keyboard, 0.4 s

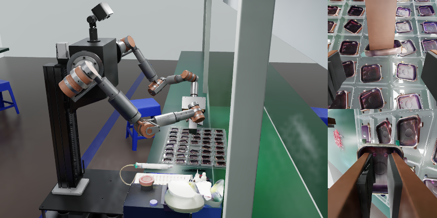R 175 778 1829, 8 71 70, -7 71 -71, 11. L 177 753 1876, -7 71 -70, -99 0 10, 66. Camera 874, 0 34 94, 100 0 0

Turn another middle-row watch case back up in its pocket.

R> z19 L> a1 f20 s21
